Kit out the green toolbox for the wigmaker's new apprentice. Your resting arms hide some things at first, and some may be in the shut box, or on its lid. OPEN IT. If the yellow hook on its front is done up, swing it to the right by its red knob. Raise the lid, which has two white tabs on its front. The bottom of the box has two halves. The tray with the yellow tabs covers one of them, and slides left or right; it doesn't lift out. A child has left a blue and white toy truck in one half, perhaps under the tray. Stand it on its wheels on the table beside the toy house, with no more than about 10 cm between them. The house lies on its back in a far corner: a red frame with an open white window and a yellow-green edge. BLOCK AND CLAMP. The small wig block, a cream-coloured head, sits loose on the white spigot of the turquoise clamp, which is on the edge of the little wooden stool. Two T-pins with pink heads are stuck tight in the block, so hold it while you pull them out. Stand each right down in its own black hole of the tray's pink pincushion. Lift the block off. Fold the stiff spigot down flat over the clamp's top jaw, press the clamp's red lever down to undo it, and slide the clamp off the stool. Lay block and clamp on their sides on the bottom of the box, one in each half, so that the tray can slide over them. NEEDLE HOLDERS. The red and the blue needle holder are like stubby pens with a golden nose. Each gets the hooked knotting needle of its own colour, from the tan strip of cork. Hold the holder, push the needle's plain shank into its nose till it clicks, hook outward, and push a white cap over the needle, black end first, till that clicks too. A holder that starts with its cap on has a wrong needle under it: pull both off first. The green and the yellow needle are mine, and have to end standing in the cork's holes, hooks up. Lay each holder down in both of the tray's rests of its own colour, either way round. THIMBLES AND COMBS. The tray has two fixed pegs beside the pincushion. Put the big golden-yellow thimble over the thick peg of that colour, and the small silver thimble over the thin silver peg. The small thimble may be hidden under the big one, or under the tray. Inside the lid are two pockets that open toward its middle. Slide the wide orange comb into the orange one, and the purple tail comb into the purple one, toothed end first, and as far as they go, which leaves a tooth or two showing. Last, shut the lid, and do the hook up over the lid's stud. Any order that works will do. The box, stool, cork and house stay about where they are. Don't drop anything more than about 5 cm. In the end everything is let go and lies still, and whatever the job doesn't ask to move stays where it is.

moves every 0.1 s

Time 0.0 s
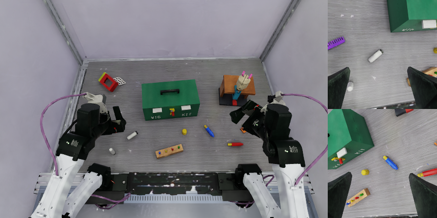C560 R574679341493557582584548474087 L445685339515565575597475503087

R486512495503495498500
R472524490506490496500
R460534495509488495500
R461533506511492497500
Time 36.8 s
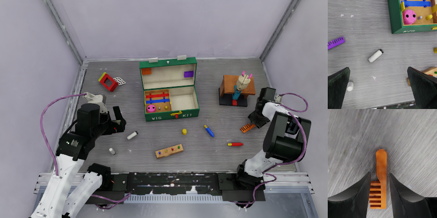C560 R614736359535591522552501414028 L445685339515565575597475502087

R501501499
R501501499
R501501499
R501501498
R501501498
R501501498
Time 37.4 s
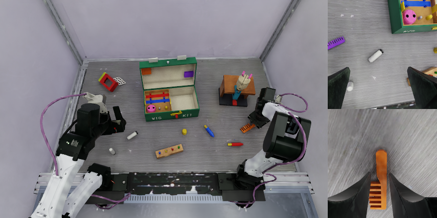C560 R614736359535591522551501414028 L445685339515565575597475502087

hold
hold
hold
hold
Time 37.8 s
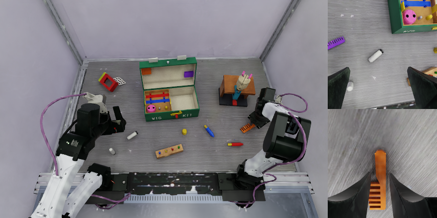C560 R614736359535591522551501414028 L445685339515565575597475502087

hold
hold
R500500500500500500472
R500500500500500500472
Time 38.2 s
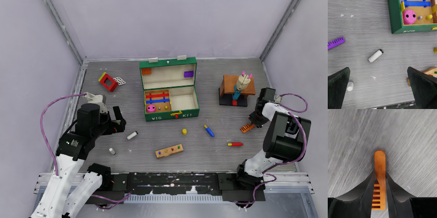C560 R614736359536591522551500414016 L445685339515565575597475502087

R500500501500500500482
R500500500500500500487
R500500500500500500487
R500500501500500500487
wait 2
R500488500
R500476500
R496471495500503501490
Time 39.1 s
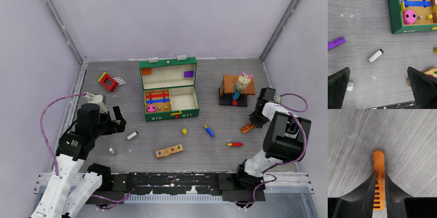C560 R614736358535591520551499414014 L445685339515565575597475502087

R492467492501506501490
R487469485502510502490
R483474479501513503490
R479479476500517504490
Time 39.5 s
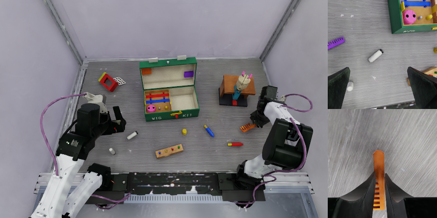C560 R611729355535592518542501409014 L445685339515565575597475502087

R477482472499520504490
R476487469498525504490
R476489467497528504490
R478496470497533502490
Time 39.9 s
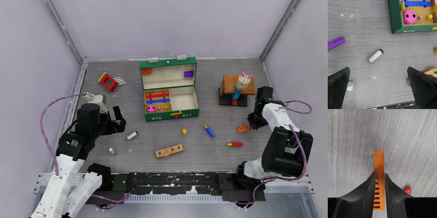C560 R605725349535593511522503402014 L445685339515565575597475502087

R480500473496537501490
R485506483497537498490
R490510490497536496490
R495509495497528496490
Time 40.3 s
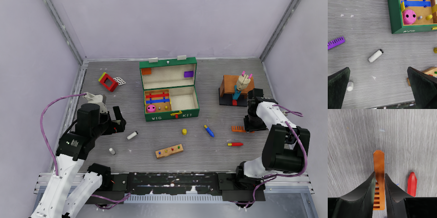C560 R599729346537593497490501401014 L445685339515565575597475502087

R498504499498521496490
R501496500500513497490
R501493499500507497490
R500493497499503498490
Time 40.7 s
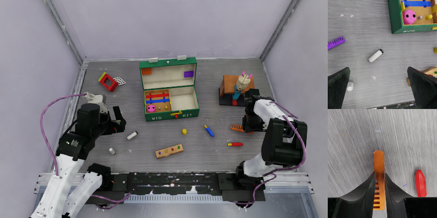C560 R599730347538592493476502403014 L445685339515565575597475502087

R499494495
R499494495
R499494495
R499494496
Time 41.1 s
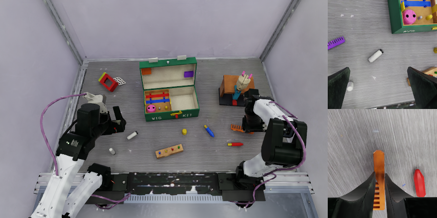C560 R599730346539592491475501403014 L445685339515565575597475502087

R500495498
R500497499
R500498499
hold
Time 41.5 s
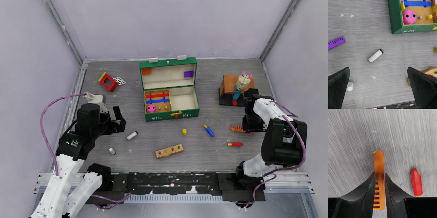C560 R599729345539592490475500403014 L445685339515565575597475502087

hold
R500499502
R500499502
hold
R500499502
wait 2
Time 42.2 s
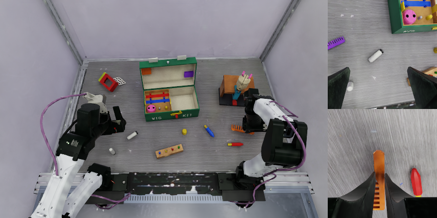C560 R599729346539592490475500403014 L445685339515565575597475502087

R500508501
R500517501501500502490
R500521501
R500525497
R499523496497500502490
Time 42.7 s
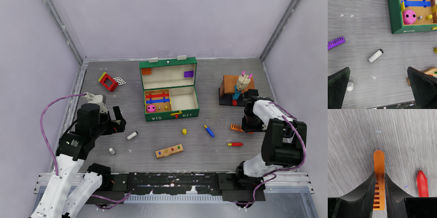C560 R599731347539592494475504403014 L445685339515565575597475502087

R499522495497500502490
R499519494497500502490
R499517493497500502490
R499515493496500502490
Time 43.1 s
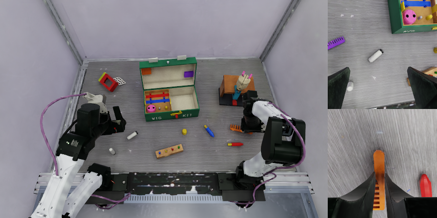C560 R599734348540592494475505403014 L445685339515565575597475502087

R499514493496500502490
R499513492495500502490
R499512491496500502490
R499512491496500502490
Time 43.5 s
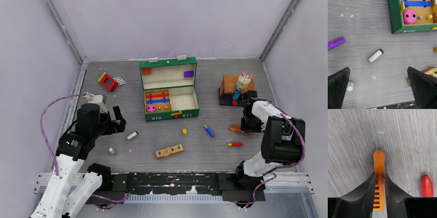C560 R599734348540592494475505403014 L445685339515565575597475502087

R499512491496500502490
R499510492496500502490
R498507495497500502490
R499503498
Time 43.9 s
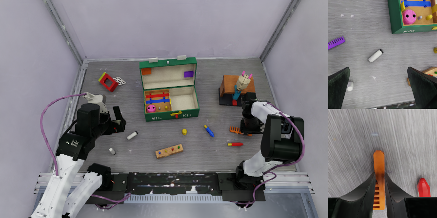C560 R599736346539592492475502403014 L445685339515565575597475502087

R499502498
R499502498
R499502498
R499502499
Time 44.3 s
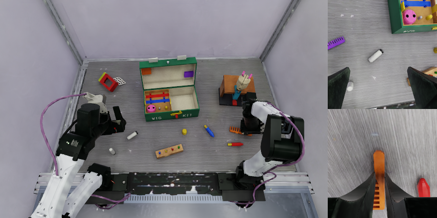C560 R599736346539592492476502403014 L445685339515565575597475502087

R499502498
R499501498
R499501498
R499501498
R499501498
R499501498
R499501499499500500514
R499501499499500500508
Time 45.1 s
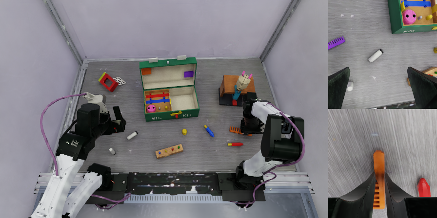C560 R599737346538592491475501403019 L445685339515565575597475502087

R499501499499500500507
R500498501
R501498501
R501498501
R501498501
R501498501
R501498501
R501485501
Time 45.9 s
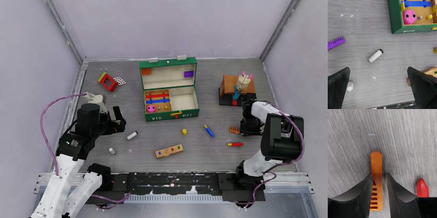C560 R599737346537592490475500403022 L445685339515565575597475502087

R501473501
R499465498499494502500
R498459500498488503500
R496461497496479507500
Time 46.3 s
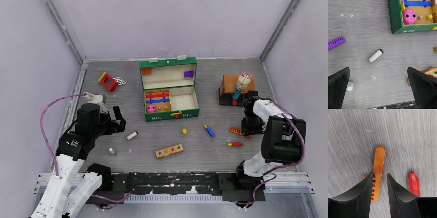C560 R598732344535593488480495402022 L445685339515565575597475502087

R494466492493472509500
R492471485490463513500
R491471482489456515500
R491471481491450517500
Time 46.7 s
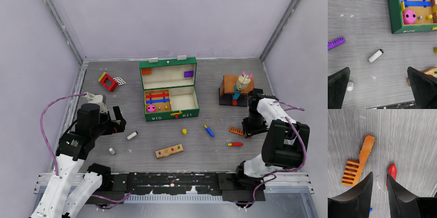C560 R596726338526596486512483402022 L445685339515565575597475502087

R491471481492445519500
R493473480495442519500
R494475480497441520500
R496477480500440519500
